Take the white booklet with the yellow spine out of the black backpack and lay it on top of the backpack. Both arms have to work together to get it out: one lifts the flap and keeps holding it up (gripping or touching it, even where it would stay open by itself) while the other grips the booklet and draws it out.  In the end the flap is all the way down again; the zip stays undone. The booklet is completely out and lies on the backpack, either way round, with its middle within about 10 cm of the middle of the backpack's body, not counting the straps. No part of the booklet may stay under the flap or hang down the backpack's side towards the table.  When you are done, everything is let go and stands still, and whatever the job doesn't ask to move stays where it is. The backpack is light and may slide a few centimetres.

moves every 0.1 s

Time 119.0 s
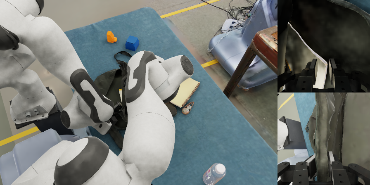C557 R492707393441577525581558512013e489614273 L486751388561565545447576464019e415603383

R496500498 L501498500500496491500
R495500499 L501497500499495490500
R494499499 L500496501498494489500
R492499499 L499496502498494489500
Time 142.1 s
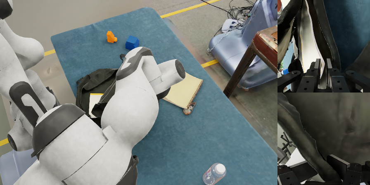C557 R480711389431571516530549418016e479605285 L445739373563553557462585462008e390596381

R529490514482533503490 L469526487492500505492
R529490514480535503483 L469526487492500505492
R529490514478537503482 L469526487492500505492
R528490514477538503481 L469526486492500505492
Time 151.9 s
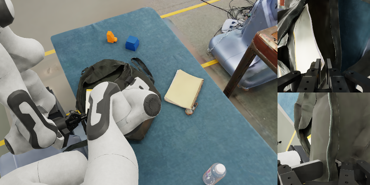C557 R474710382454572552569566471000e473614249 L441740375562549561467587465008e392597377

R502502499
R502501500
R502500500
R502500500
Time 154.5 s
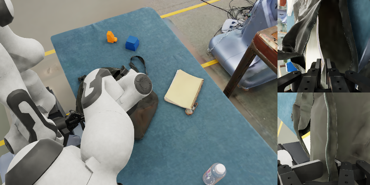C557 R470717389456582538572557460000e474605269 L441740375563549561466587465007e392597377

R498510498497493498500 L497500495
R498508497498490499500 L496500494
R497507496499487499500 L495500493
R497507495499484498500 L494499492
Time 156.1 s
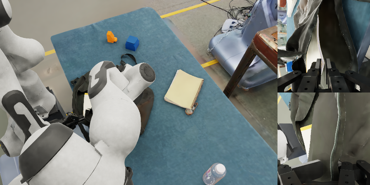C557 R468719389449583523581555480000e477605276 L439739372563549561466587465007e390597377

R499504496 L500502501
R499503498 L500502502
R498502499 L500502502
R498501499 L500502502
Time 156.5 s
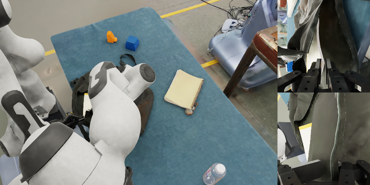C557 R468720388449583523581555480000e477605276 L439739372563549561467587465007e390597377

L500503502
L500503501
L500503501
L500503501
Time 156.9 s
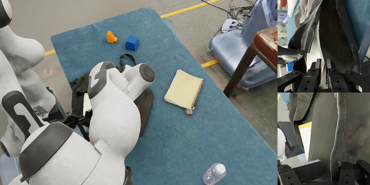C557 R468720388449583522581555480000e477605276 L438739372563548561466588465007e390597377

L500502500
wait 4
R502500501501499500500
R505500502501496500500
R509501503501492500500
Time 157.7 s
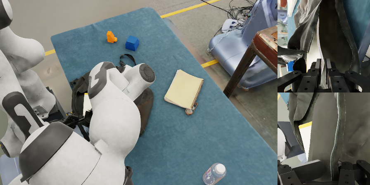C557 R468720388449583522581555481000e477605277 L438739372563548561466588466007e391597376

R513501504501489500500
R517500506500486500500
R520498508500485499500
R523496511501484499500
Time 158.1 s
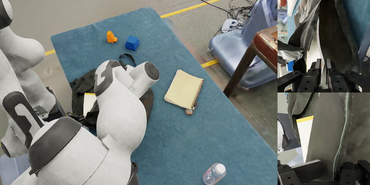C557 R470722387446583516582556489000e480606280 L439739372562548561467588465007e391597376

R525495513502485499500
R527495513502485499500
R528496513502486499500
R529496514502487499500
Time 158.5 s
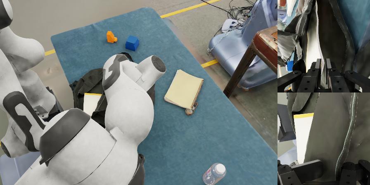C557 R475722389445583508583555500000e483607285 L439739372562549561466587465007e391597376

R527496514502489499500
R526496514503490499500
R523496514504493499500
R521497513504494500500
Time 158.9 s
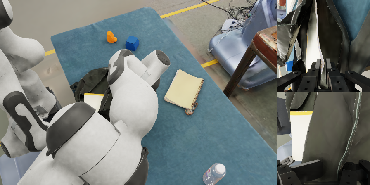C557 R479722390446584503584554506000e484608289 L438740372562549561466587465007e391597376

R518497511504494501500
R518498511504494502500
R519498512504493502500
R517499512504494502500
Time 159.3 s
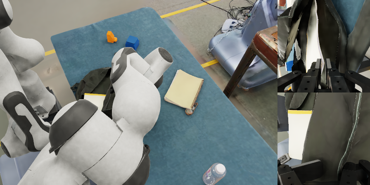C557 R482722391446584501584553509000e485609290 L438740372562549561466587465007e391597376

R514499511504495502500
R511499510504497502500
R509499509503497502500
R508499509503498502500e517515496
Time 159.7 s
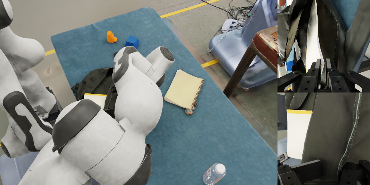C557 R483722391446584500584553511000e487610291 L438740372562549561466587465007e391597376

R508499509503498502500e517514496
R508499508503498503500
R506499508503499503500
R504499507503500503500
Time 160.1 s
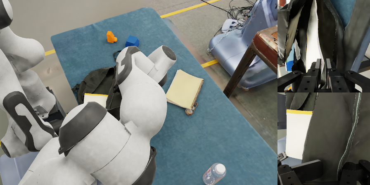C557 R485722392446584500583554513000e489612290 L438740372562549561466587465007e391597376

R501499505
R499499503
R499498502
R499498501
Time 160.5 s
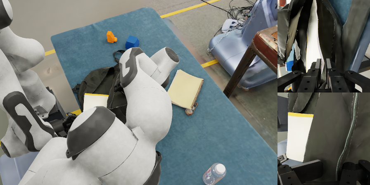C557 R485722393443582502582556514000e492615289 L438740372562549561466587465007e391597376

R499498500
R499498500
R499498499
hold
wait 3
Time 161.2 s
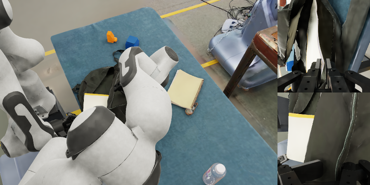C557 R485722394444583502582555515000e492615290 L438740372562549561466587465007e391597376

R500500498
R500500498
R500501498
R499501498
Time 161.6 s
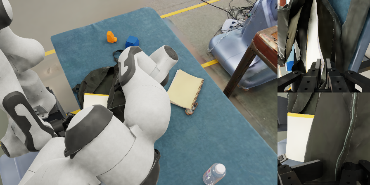C557 R485721394445583502583554515000e491614290 L438740372562549561466587465007e391597376

R498501498
R498501498
R498501498
R498501498 L500503500500500498494
R498501498 L500506499500500496494
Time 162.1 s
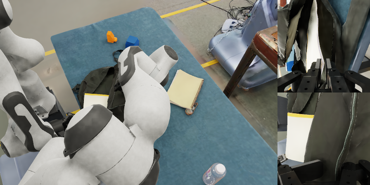C557 R485721394445584502583554515000e491614290 L439740372563548561467588465007e391597376

R498501498 L499511499500500495494
R498501498 L497515499501500494494
R499501498 L497516498502499495494
L498516497502499495494
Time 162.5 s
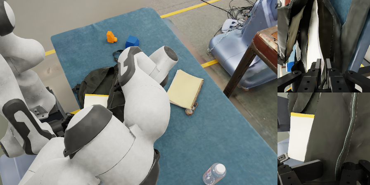C557 R485721394444583502582555514000e491614290 L438742373566545560472589464006e393599371

L498516495502499496494
L499514496501499497494
L499514496501499497494
L499514496501499497494
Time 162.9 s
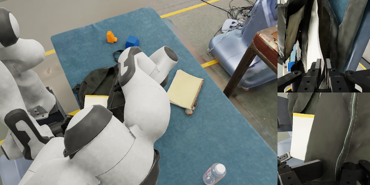C557 R485722394444583502582555514000e491614290 L438744373568541561476591465006e396603366

L499511496501499498524
L499510496500498499524
L499508496500498500524
L499506496500499501515
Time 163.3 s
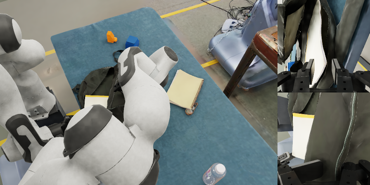C557 R485722393444583502582555514000e491614290 L437746372569540561478591466029e398604363

L500505497
L500504498
L500504498
L500504499
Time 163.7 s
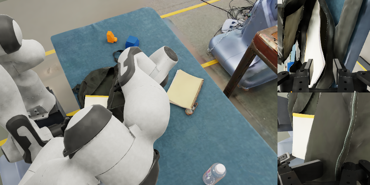C557 R485722393444583502583555514000e491614290 L438746371569540561478591466030e398605362

L500503500
L500502501
hold
hold
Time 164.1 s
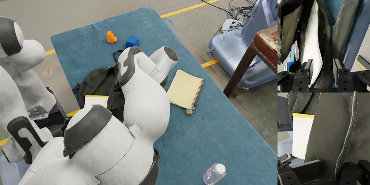C557 R485722393444583502583555514000e491614290 L437747371568540561477591466030e399606361

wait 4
L503500502
L505500505
L508500507
L508501508
L507501508
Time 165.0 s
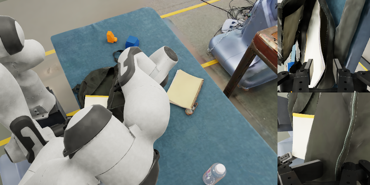C557 R485722393444583502583555514000e491614290 L440747373568539562478591466030e400606362

L506502508499500501495
L505502509499500501495
L504502509500500501495
L502501508500501501474
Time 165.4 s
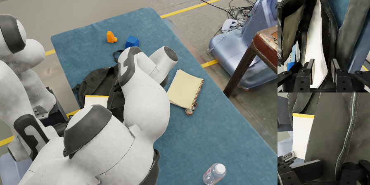C557 R485722393444583502583555514000e491614290 L442747374568539562478591466026e401606362

L500501505500501501475
L499501504499501501475
L498501503499501501488
L498502503499501501488
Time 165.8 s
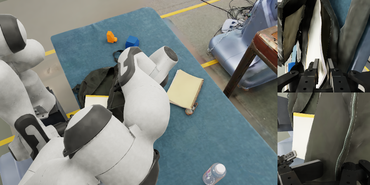C557 R485722393444583502583555514000e491614290 L442747375568539562478592467012e401606362

L498502502499501501488
L498502501
L498502500
L498502500
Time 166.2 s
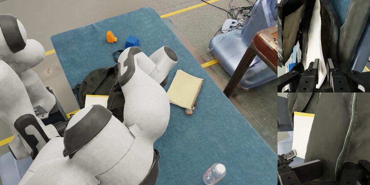C557 R485722393444583502583555514000e491614290 L442747376568539562478592467012e401606362

L498502499
L498502499
L498502499
L498502499
L498501499
L498501499
L498501499
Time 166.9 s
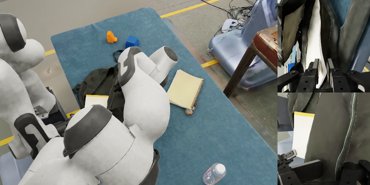C557 R485722393444583502583555514000e491614290 L442747376568539561478591466012e401605363

L498502499
L498502499
L499502499
L499502499
L499501499
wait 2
L498494500504500500490
L498487501508501500490
L497475502512502503490
L496463504516502505490
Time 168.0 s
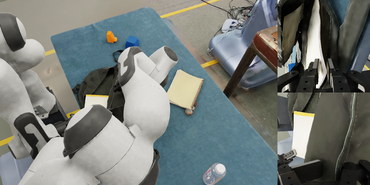C557 R485722393444583502582555514000e491614290 L441746376568539562475592469012e399604365

L496452506514503512490
L498444508511504517490
L500440512507504521490
L501439516504504524490
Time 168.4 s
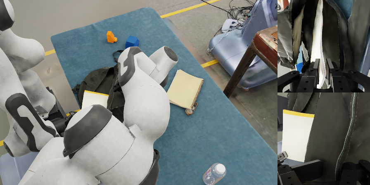C557 R485722393444583501582555514000e491614290 L441738375564544564461589477010e392598375

L500441520503505525490
L500443524502505525490
L498447527501506525490
L497451528501506526491
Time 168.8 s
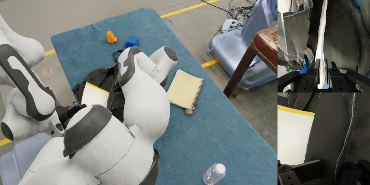C557 R485722393444583501582555514000e491614290 L444722378554560559437575481008e372593409

L493456529500506528492e488536635
L488458530500507529492
L488460532498508529492
L489460534497509528492
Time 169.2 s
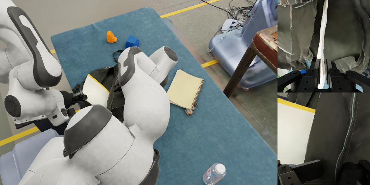C557 R485722393444583501582555514000e491614290 L445710384541575552419556483008e367603439

L492460537495508527492
L493460539493508527492
L495460540492508528492e476560556
L496460541491508529492e484552544
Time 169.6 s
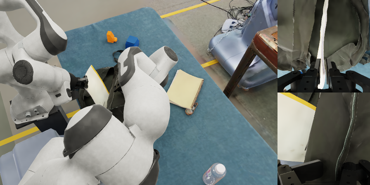C557 R485722393444583501582555514000e491614290 L447700392528586542408537486008e357618458

L496462544490509528492
L495463547488510528492
L494468550487510524492
L493473552487510522492
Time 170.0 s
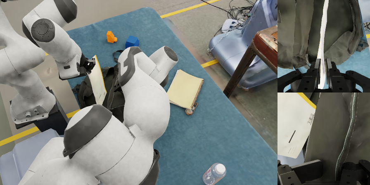C557 R485722393444583502582555514000e491614290 L451689404515595528402518490008e352630466

L490479549487510519492
L488482547487510518492
L488483546487511517492
L488484544487512517492
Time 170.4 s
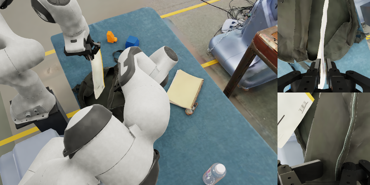C557 R485722393444583502582555514000e491614290 L453683417508599515400509495008e347639469

L489485545488514516492
L489487546489516515492
L489489543490516513492
L489492545492519511492
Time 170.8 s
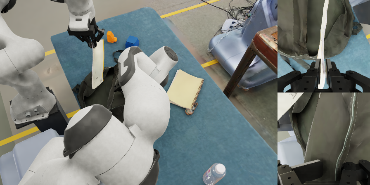C557 R485721393444583502582555514000e491614290 L455679430503600503400503505008e346645471

L489494547494521508492e498517506
L489497544496521507492e496513503
L490499547497522505492
L490501549499523504492
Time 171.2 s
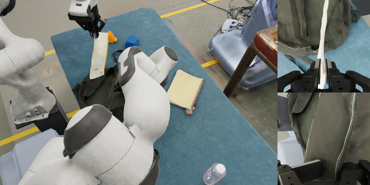C557 R485721393444583502582555514000e491614290 L456677442505600498402505521008e344648471

L490502544499522504492
L490503544498523504492e498511503
L491503545497524504492e498509502
L491504541498522504492
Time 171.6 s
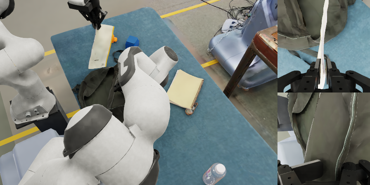C557 R485721393444583502582555514000e491614290 L457676455508600497408508538008e342651471

L494504543497522503492
L497506543495524502492e503506503
L497507535495521502492e504503503
L499510537492522501492
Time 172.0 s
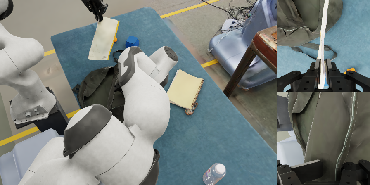C557 R485721393444583502582555514000e491614290 L459676467511599492416514553008e340653471

L500512539491523501492
L499511531493520502493e509502505
L503513532490520500493e514504508
L507516531487522499493
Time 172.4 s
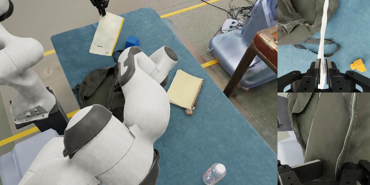C557 R485721393444583502582555514000e491614290 L461678479515598485426522564008e341654471

L503514522489519501493
L505515523486520501493e524502512
L509515522483522500493e531503515
L507512514485519501493
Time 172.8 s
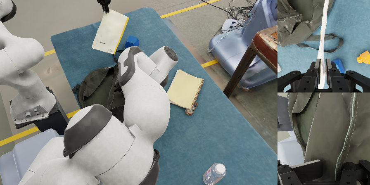C557 R485721393444583502582555514000e491614290 L464682489518595474437531571008e344656474

L507511517485520501493
L507509514486520501493
L505508513485520500493e534496512
L501507505487517502493e528492508
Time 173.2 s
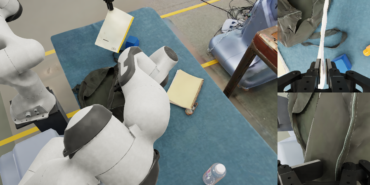C557 R485721393444583502582555514000e491614290 L469685497520591463447541574008e350658476

L498506503488516503493
L496504502490515504493
L496502501492515504493
L495501500492515504493
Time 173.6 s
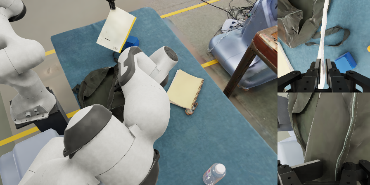C557 R485722393444583502582555514000e491614290 L471687501520588457453548574008e354659478

L494501498492515504493e524486504
L494501497492514504493e523485503
L493501497493514505493
L492500498493514505493
